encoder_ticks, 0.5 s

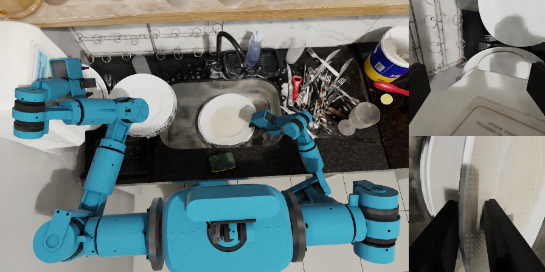R joints 116 -92 66 98 28 -96 60, 437 -198 120, 22 48 -85, 36 77 53, 16. L joints -2 106 56 116 72 -142 -16, 461 401 559, 56 0 -83, -83 -1 -56, 72. Camera 19 47 1321, 30 -1 -95, -5 -100 0
3371,996,2798,3165,2371,954,2731,16,2022,3258,2690,3365,2868,437,1869,72

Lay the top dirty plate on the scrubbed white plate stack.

3318,1011,2966,3276,2562,1050,2639,0,2022,3258,2690,3365,2868,437,1869,72
